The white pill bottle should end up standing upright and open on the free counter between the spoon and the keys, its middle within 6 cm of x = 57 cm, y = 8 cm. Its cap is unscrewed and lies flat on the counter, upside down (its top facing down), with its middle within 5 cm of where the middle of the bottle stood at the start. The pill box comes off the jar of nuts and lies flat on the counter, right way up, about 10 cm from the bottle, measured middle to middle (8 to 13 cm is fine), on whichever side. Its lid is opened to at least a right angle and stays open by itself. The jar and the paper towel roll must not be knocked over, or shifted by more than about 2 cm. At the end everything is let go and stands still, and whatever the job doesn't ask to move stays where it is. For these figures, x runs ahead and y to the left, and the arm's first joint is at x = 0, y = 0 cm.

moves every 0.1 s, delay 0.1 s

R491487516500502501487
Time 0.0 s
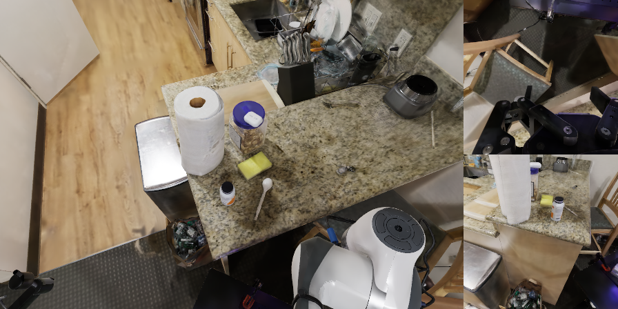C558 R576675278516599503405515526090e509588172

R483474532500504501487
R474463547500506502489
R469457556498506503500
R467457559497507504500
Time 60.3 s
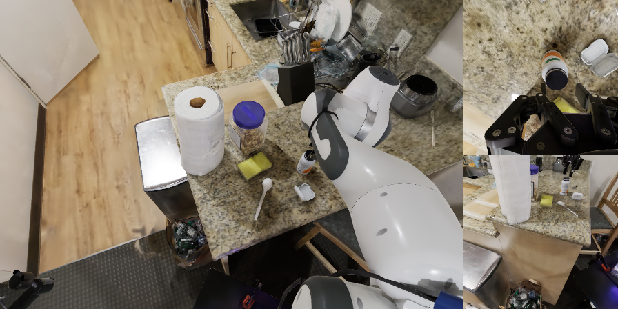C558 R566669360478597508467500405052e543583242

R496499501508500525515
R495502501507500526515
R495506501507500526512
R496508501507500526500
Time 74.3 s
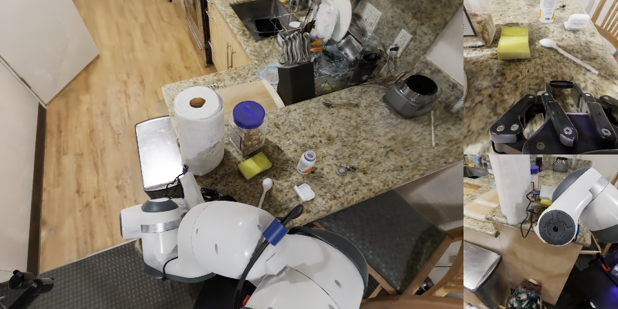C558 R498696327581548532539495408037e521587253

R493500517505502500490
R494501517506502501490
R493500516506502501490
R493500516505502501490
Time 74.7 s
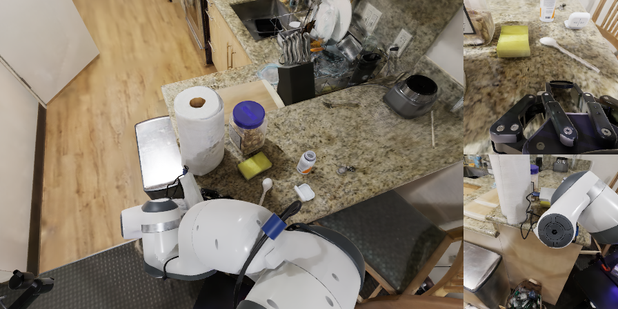C558 R498697327582548532539495408037e521588254

R494500516505502501490
R494500516504502501490
R494500516504502501490
R494500516504502501490
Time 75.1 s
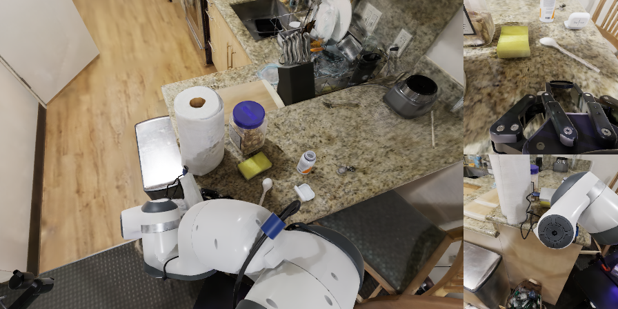C558 R498697328582547533539496408037e521588254

R494500514504502501490
R495500509503502501490
R497500505
R498499502
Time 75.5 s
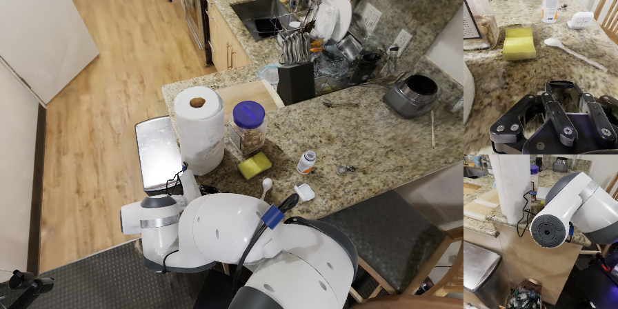C558 R497697331582547533537499407037e521590257

hold
hold
hold
hold
R500499500500499500519
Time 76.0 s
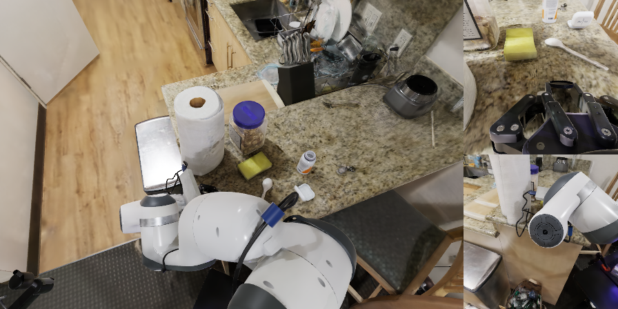C558 R497697331582547532537500407037e521591258

R500499500500499500519
R500499500500499500519
R500499500500500500512
hold
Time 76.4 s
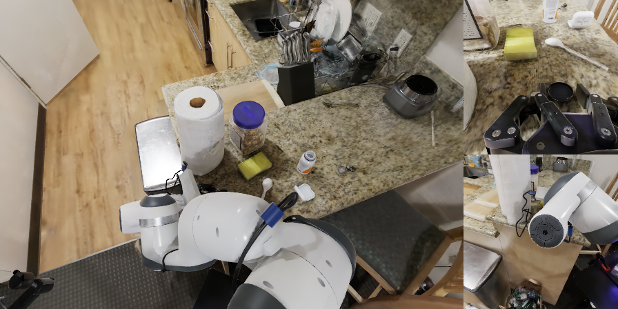C558 R497697331582547533537500407055e520591258

hold
hold
hold
hold
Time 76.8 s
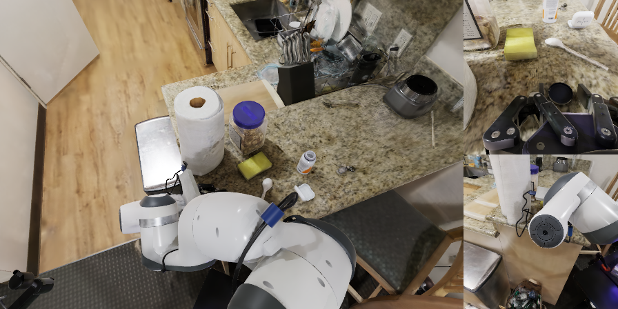C558 R497697331582547533537500407056e520591258

hold
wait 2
R500491500
R500482500
R500474499
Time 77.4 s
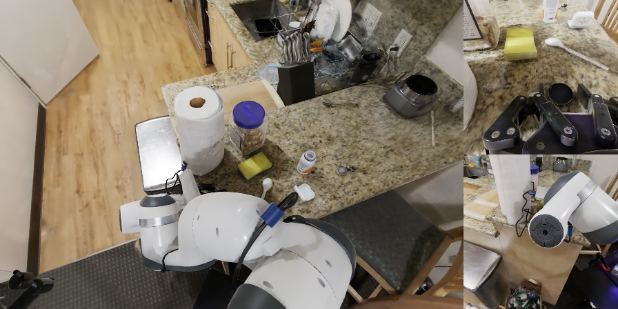C558 R497696331582547533537500407056e520590257

R500468497
R497455490496500505500
R495444484494500510500
R494440480492500515500
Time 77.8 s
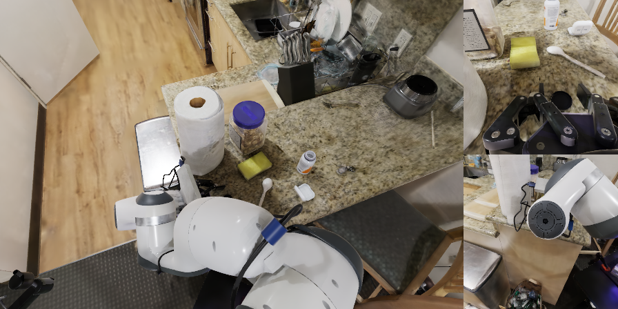C558 R495687331580551532537501407056e518585246

R495439477492499517500
R501455480495498510500
R507471484499498502500
R512489487
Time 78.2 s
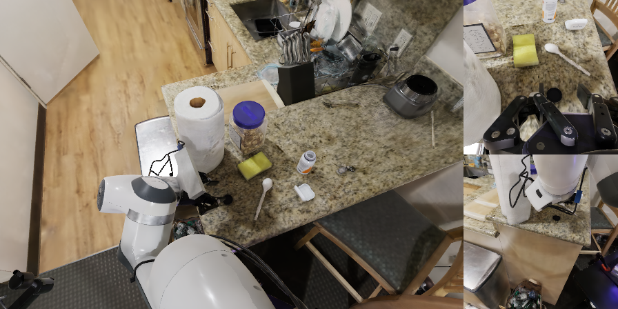C558 R490671328570565530538502407056e513578224

R512504490
R511510493496501499500
R509510495496501500500
R506507496497501500500
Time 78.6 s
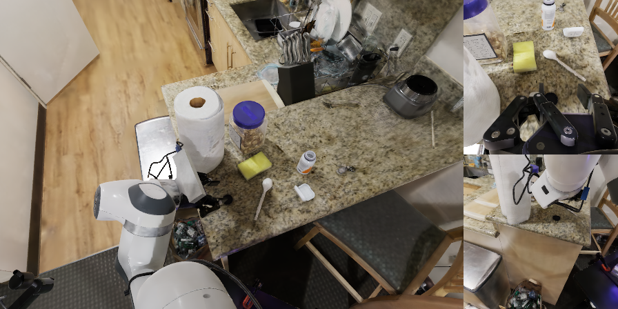C558 R493671327571564530538501407056e510578217

R502503496
R498500496
R497499497
R498498499
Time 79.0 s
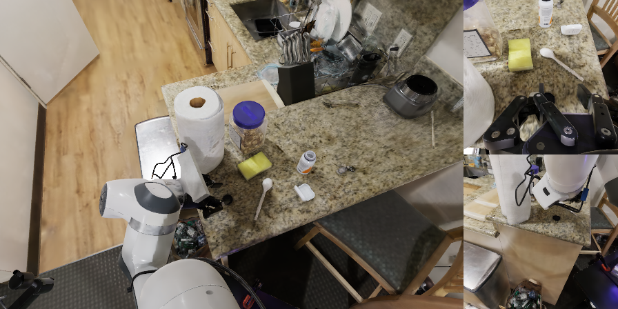C558 R494673326571565528537500407056e510578217

R500498500
R501498500
R502499500
hold
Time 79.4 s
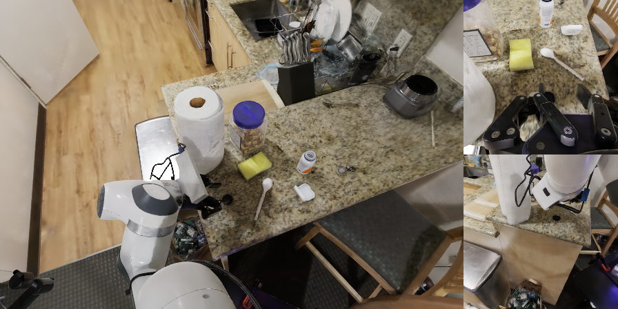C558 R493672326571564529538500407056e509578217

hold
hold
hold
hold
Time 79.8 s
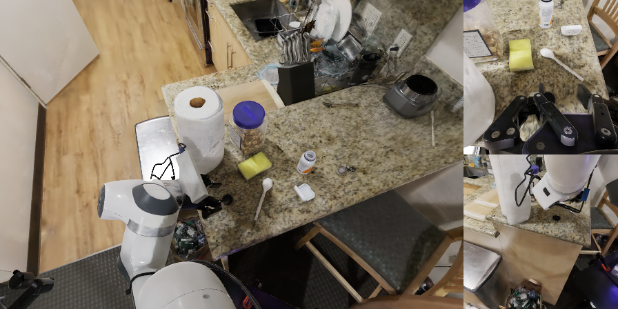C558 R493672326571564529538500407056e509578217

hold
hold
hold
hold
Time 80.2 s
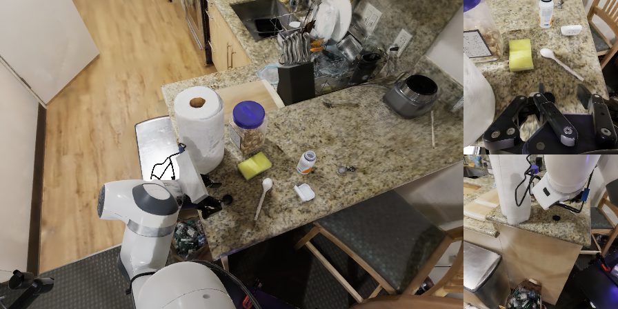C558 R493672326571564529538500407056e509578217

hold
hold
hold
hold
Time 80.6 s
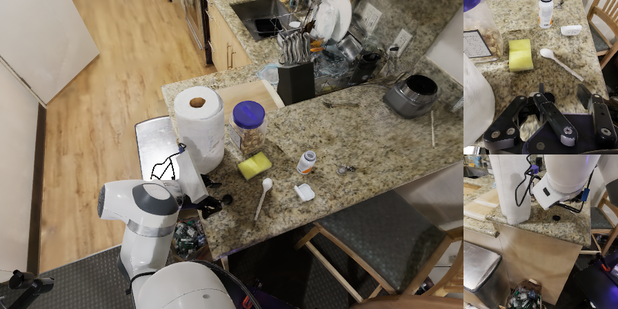C558 R493672326571564529538500407056e509578217

done
